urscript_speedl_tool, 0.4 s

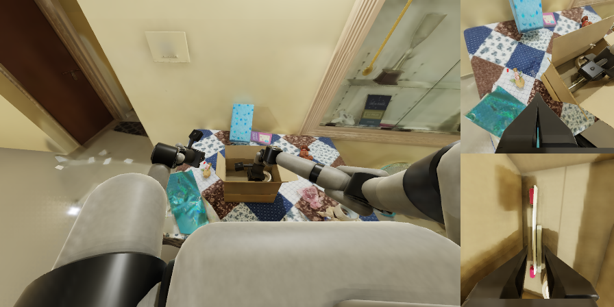R 102 626 391, -26 93 -27, -2 27 96, 28. L -124 480 434, 42 73 54, 86 -12 -50, 0. Base. Camera 746, 0 72 70, 100 0 0

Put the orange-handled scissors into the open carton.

speedl(in_tool([0.022, -0.001, -0.265, -0.33, 0.51, 0.47]), a=5) # right
rq_move(170) # right
speedl(in_tool([0.000, 0.000, 0.000, 0.00, 0.00, 0.00]), a=5) # left
rq_move(255) # left
set_base([0.000, 0.000, 0.000])
